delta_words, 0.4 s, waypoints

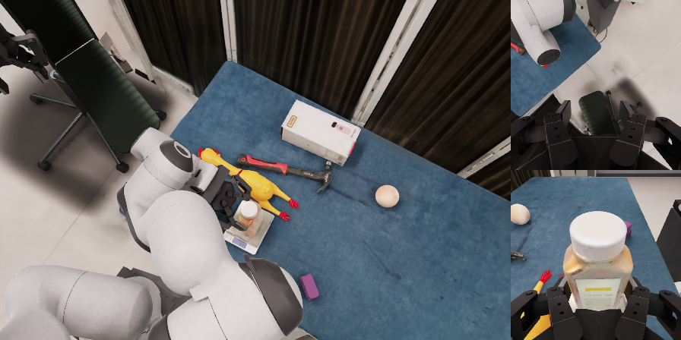R -19 985 228, 74 53 -42, -49 -1 -87, 57. L -403 582 373, 0 100 0, -94 0 -33, 58. Camera 1092, 0 94 34, 100 0 0

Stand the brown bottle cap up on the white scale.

R down 1 tipaway 0 close 40 L right 0 tipaway 0 close 1
